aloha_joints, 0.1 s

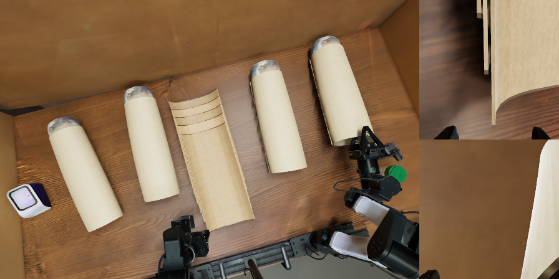R joints -46 98 20 82 -38 88, 334 -447 198, 99 -14 8, 7 -7 -99, 46. L joints -11 48 30 -53 25 -16, 150 147 99, 20 -47 -86, 0 -88 48, 34. Camera 313 70 1034, 15 -4 -99, -28 -96 0
[-0.184, 0.844, 0.516, -0.921, 0.430, -0.286, 0.33, -0.808, 1.702, 0.349, 1.425, -0.656, 1.533, 0.44]

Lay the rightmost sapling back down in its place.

[-0.190, 0.847, 0.496, -0.908, 0.454, -0.292, 0.33, -0.822, 1.739, 0.329, 1.358, -0.683, 1.530, 0.45]
